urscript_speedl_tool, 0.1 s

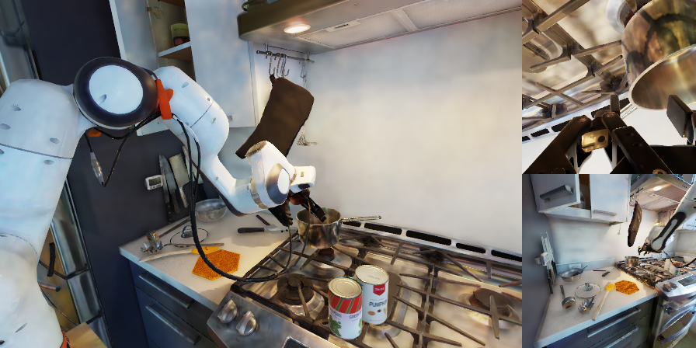R 164 364 802, 54 76 36, -38 -15 91, 49. Camera 562, -2 25 97, 100 8 0

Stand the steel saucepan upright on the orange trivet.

speedl(in_tool([-0.027, -0.010, 0.016, -0.01, -0.06, 0.05]), a=5)
rq_move(113)
